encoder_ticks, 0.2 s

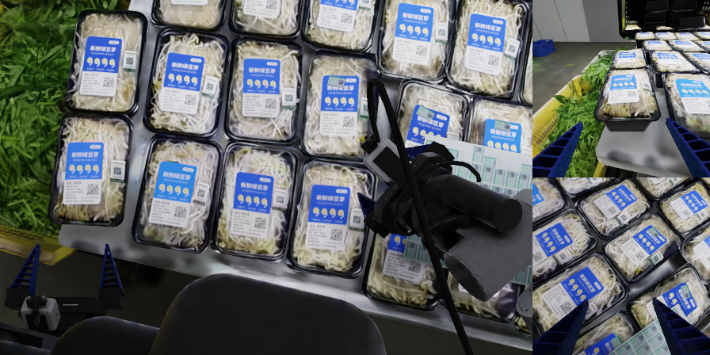R joints -20 -53 18 -132 -58 77 -101, 348 -138 169, 35 46 -81, 87 -49 9, 83. L joints 64 21 -23 -115 38 -41 117, 144 290 113, 95 21 -23, 22 -98 0, 103. Camera 143 -12 1122, 17 4 -98, 21 -98 0
1816,1448,2249,546,1390,2927,900,83,2772,2285,1787,735,2484,1582,3376,103

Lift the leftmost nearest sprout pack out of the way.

1789,1458,2276,551,1388,2944,889,75,2746,2288,1780,772,2492,1572,3376,103
